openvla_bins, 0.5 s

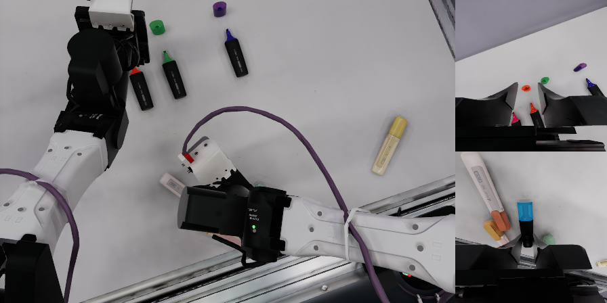R 14 96 707, -22 -13 97, 74 -66 8, 26. L -185 -224 673, -2 -88 47, 99 3 10, 49. Camera 734, 0 -14 -99

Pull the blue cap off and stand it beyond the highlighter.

118 102 102 99 90 146 25 139 137 121 144 100 185 143
